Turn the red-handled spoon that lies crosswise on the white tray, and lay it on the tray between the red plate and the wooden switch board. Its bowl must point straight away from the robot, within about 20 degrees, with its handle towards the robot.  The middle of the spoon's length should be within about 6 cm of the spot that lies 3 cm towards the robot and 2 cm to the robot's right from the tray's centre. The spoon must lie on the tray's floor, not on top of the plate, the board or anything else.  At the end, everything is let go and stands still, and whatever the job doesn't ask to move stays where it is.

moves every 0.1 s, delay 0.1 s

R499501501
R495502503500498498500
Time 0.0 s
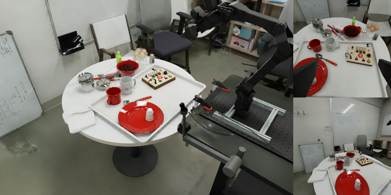C539 R543609515439561550563499578086

R489506506500496495500
R483509510501495493500
R477514513501493490500
R472520515501491488500
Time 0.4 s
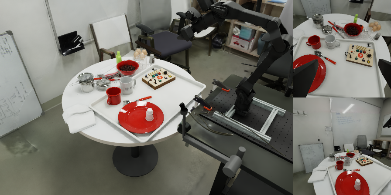C539 R536613519441567546557493582086

R469525516501490487500
R466531517500488486500
R463536517500487485500
R462543517501486485500
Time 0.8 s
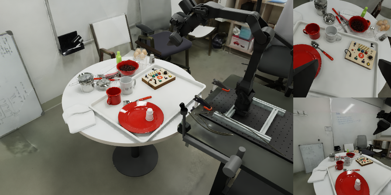C539 R523626526449577538540483590086

R462550515500484484500
R463555514499484484500
R465560512499483485500
R468565509499483485500
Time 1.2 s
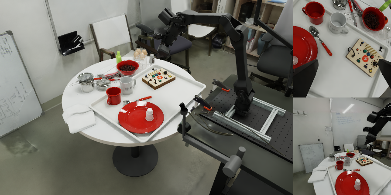C539 R510645530458586528518477596086

R472567506499483486500
R476568502498483487500
R481568499497483487500
R485565498497484488500
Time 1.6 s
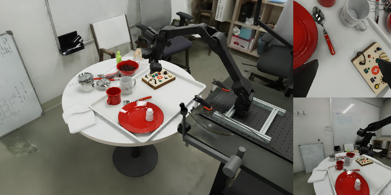C539 R500672532471594517490479597086

R489561496498486490500
R492554495498487492500
R496548495498489493500
R497537495498491494500
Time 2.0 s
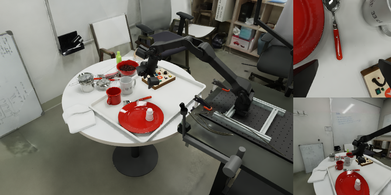C539 R496699529482598508466486593086

R499527496498494496500
R499515497499496498500
R500506499
hold
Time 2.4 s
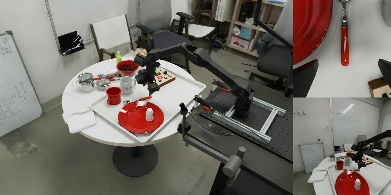C539 R496707528486599505460490591086

hold
hold
R499499501
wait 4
R499506500500501500460
R497512499500501500460
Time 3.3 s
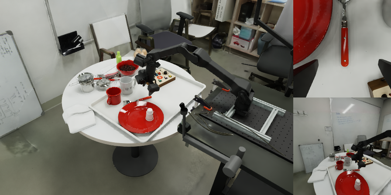C539 R496707528486599505460490591079

R496513498500500500471
R497510499500500500493
R497509500500500500496
R498510500500500500486
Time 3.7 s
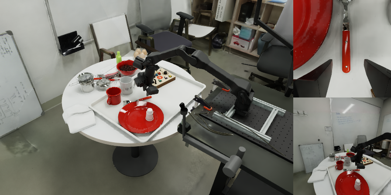C539 R495712527486599505460490591033

R498510499
R498509499
R498508500
R498504500
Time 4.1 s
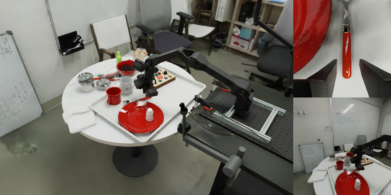C539 R494715527486599505460490591031

R499504501
R499505501
R499506500
R499505500
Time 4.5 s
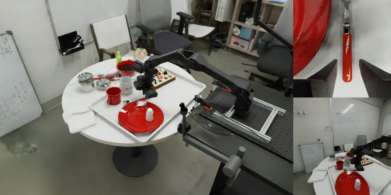C539 R494717527486599505460490591031

R498505501
R499505501
R499505500
R499504500
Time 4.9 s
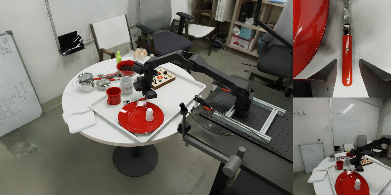C539 R493719527486599505460490591031

R499504500
R500503501
R499503501500500501492
R499504501500500500492
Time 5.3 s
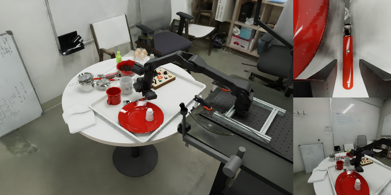C539 R493720527486599505460490591028

R499505501
R500505500
R500504500
R500502501500500500476
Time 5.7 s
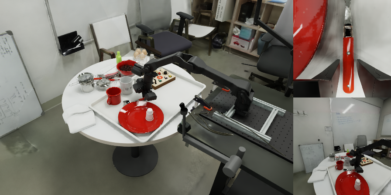C539 R493722527486599505460490591023

R500500500500500500476
R500500500500500501487
R500501499500500500488
R500500500500500500488
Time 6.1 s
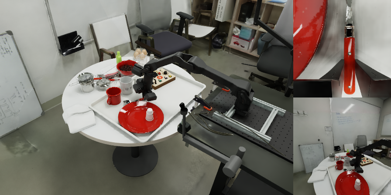C539 R493723527486599505460489591012

hold
hold
hold
hold
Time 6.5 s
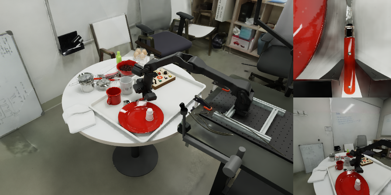C539 R493723527486599505460489591012

hold
R503500499500503500490
R505499498500506500490
R509497498500510500490
R512493499500514500490
R509495498500511500490
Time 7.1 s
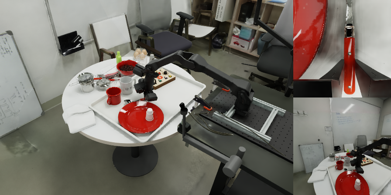C539 R496722526487599506469490595012

R509494499500512500490
R510493499501514500490
R509494499501512500490
R510496498500513500490
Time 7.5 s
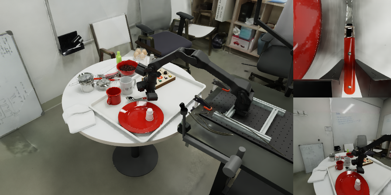C539 R500719526489599510490488599012

R512497498500515500490
R509498498500511500490
R509499499500511501490
R512499498500514501490
